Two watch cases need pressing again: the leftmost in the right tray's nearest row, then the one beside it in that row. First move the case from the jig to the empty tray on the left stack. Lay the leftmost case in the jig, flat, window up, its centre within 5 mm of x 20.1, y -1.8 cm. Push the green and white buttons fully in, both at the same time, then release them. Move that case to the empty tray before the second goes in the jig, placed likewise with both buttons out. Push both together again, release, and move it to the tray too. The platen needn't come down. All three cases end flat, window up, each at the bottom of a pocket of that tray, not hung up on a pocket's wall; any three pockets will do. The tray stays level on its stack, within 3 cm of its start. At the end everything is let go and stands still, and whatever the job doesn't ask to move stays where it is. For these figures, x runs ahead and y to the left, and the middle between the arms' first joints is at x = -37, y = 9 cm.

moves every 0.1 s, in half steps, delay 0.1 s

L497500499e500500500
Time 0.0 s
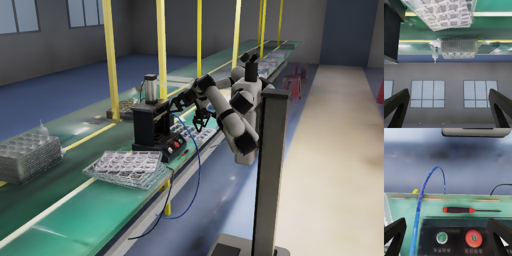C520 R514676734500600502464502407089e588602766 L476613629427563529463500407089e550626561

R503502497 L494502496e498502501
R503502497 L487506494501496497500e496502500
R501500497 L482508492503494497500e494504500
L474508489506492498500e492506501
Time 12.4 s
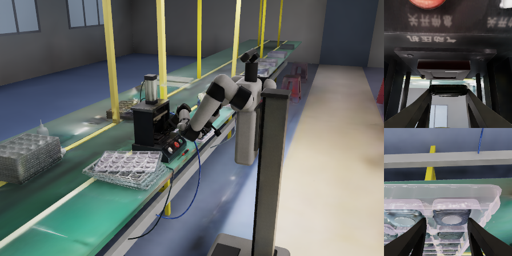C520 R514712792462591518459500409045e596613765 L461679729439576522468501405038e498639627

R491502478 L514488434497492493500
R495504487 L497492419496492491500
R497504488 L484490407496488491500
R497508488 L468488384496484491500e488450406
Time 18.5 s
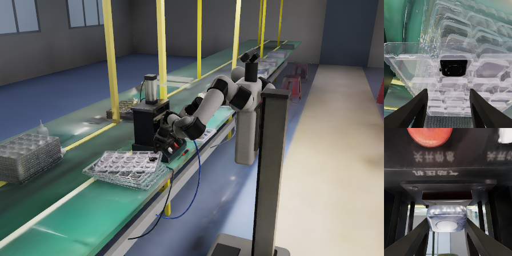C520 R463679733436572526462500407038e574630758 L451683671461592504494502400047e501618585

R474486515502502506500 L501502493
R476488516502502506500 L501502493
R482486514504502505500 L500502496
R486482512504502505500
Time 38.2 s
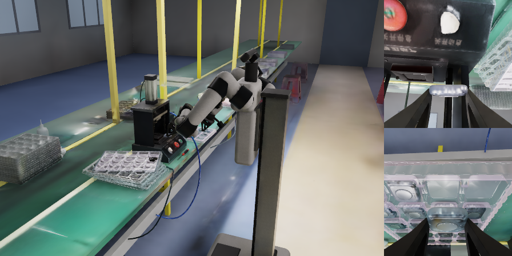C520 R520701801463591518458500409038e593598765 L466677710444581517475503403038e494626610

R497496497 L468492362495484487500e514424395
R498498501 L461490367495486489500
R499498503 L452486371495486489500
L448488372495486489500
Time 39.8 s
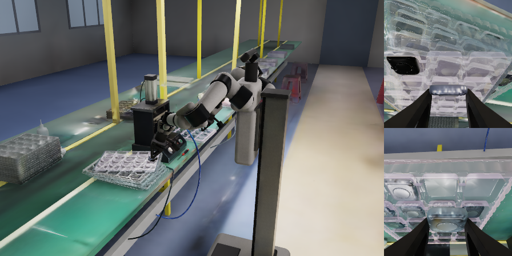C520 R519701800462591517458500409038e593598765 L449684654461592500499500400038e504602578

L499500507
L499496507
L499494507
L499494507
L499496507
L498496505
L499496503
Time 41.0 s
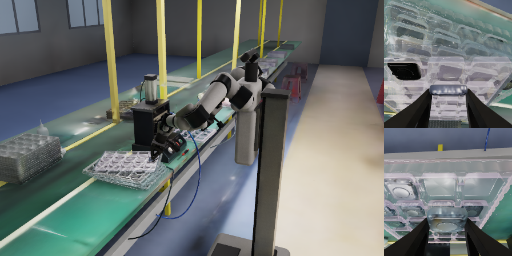C520 R518700797461590518458500409038e594595765 L450687654464593501496499400038e503604579

R473464407505496511500 L499522509
R465454391505496513500 L500520504
R462450390505496513500 L500520500
R456446391505496513500 L497516499
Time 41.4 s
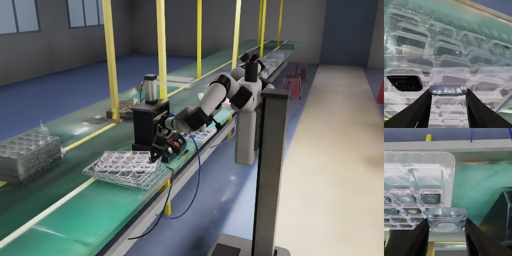C520 R513693779454587520460500408038e596590764 L450690656464593502495500400038e503606580

R453446394505496513500 L496514500
R449452406503496514500 L494510500
R449458417503496512500 L492504501
R438466426505496511500 L487502501
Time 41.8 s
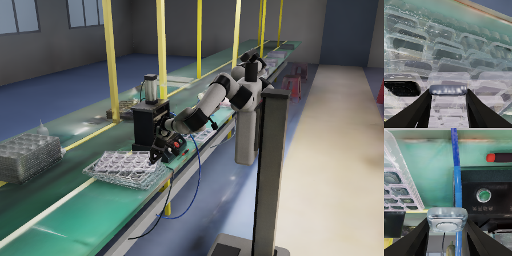C520 R504683759447582522462500408038e597588763 L449692656464593502495500400038e502608580

R426470424503494512500 L487500499
R410476427503494514500 L486500497
R394474431506494515500 L486500497
R386474427504492516500e425570500 L488500496500498500514
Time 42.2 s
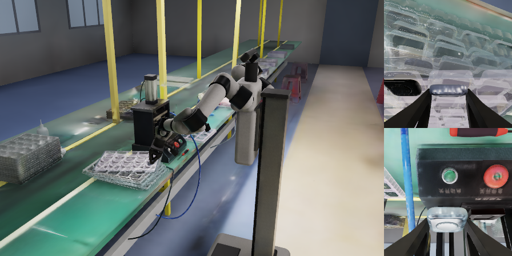C520 R489678746441577523463500407038e591597765 L448692656465594502494500400038e502608581

R388476431504494516500e417560493 L492500497500498500508
R403476447505494513500 L495498498
R416478458503494514500 L496498500
R445496481503496507500 L497484499
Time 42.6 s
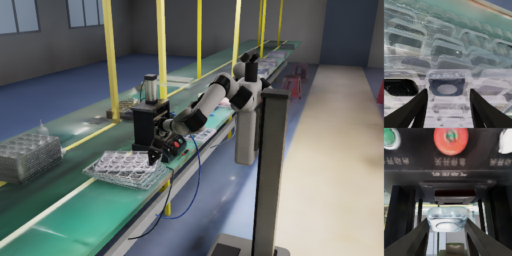C520 R470675734434572523466499406038e577609764 L447693656465594501495500400047e502608581

R459506495 L502472499499500503500
R468506502 L507466497
R471500503 L511466495500498504500
R477502503 L516470491498498505500
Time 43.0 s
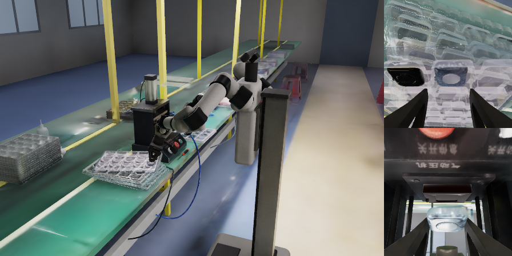C520 R463676734433571524466500406038e572614762 L447688657463593503494501400046e502606580

R479502502 L526476489497498503500
R483502500 L519486492
R484500502 L505496491
R487498501 L501500491
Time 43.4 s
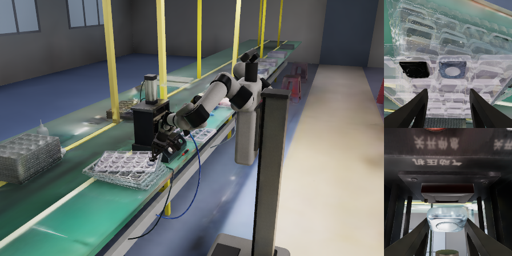C520 R461677735433571524466500406038e570615761 L451684657462592504494501400046e504603578

R491496499 L501502491
R495496498 L501502491
R495496498 L501502493
R495496498 L500500496
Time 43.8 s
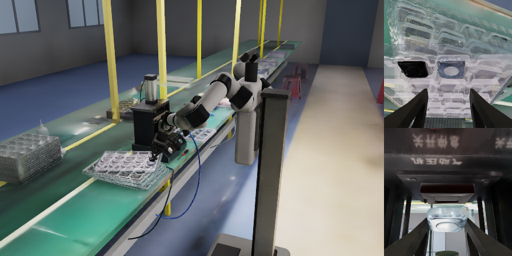C520 R460678735433571524466500406038e569616761 L451684656461592503494501400046e504603578

R497498497
hold
hold
hold
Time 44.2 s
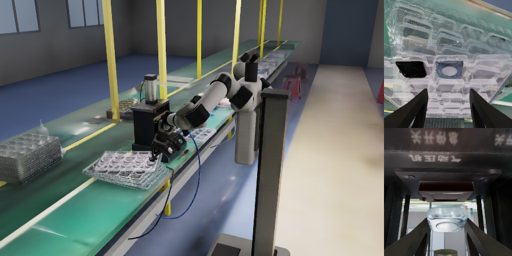C520 R459677735433570523467500406038e568616761 L451684656461592502495500400046e504603578

R480510508500502500500 L516496519503508512495
R457522517500506500500 L531492539503516524495
R440530522500508500500 L560486573509528537490
R436534517497506499500 L573490585510532546490
R448526510 L569494574508526536490
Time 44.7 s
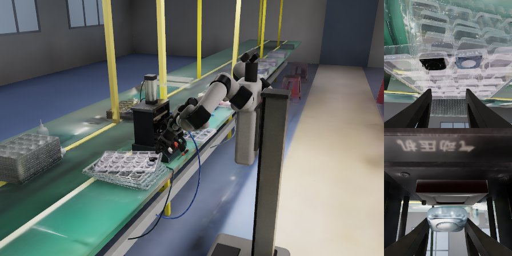C520 R450681739434570527463500407038e563620758 L457681665442581510482500402035e505605578

R464514506 L549494558507520527490e496526517
R482508499 L520492533504510516490e491502515
R491506499 L502492516502504506490
R499508498 L484490504502500504490
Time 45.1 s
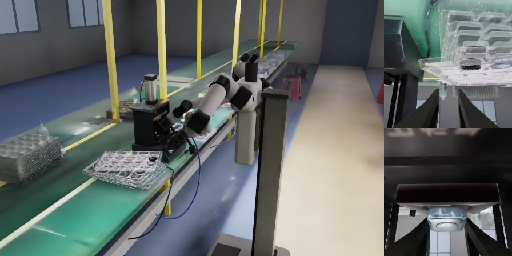C520 R444685741434570527462500407038e557624755 L468681674433572521470500405019e506610579

R503508497 L494496502501500502492
R509508494 L495496504501500502494
R510508494 L495496504501500502495e491482510
R512508493 L494498502501500502495e489478511
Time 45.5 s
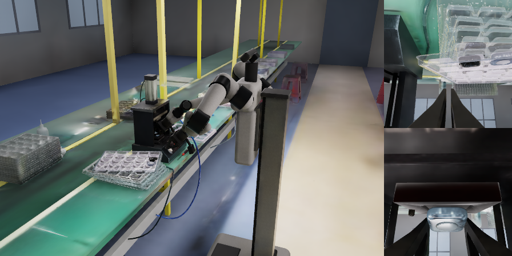C520 R444685741434570527462499407038e557624755 L466680674433571521471500404003e505609579

R516512496 L500496504
R512510497499500498514 L502498506
R507508501502500499510 L503502503
R506506500500500500506 L500502500500500500505
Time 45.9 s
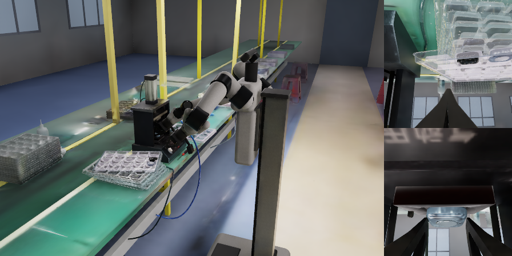C520 R445685740433570526463499407045e558624755 L465679674432570520471499404000e504607581

R506508500
R507508497
R505508496
R504504498
